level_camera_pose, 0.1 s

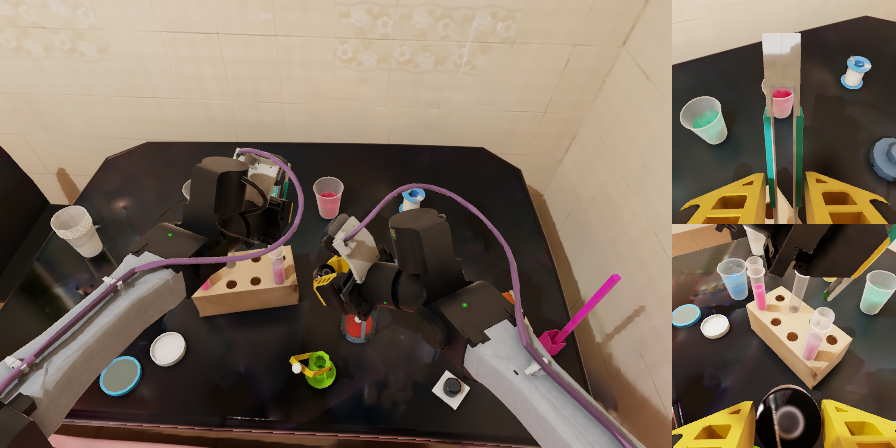R -12 531 346, -75 48 46, 53 0 85, 30. L -100 527 484, 34 50 80, 92 0 -39, 16. Camera 788, 0 77 64, 100 0 0
R497633337425548546553500585030 L475632371534550580592500461016

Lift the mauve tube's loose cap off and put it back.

R497633337425548546553500585000 L475638372534552578592500461013
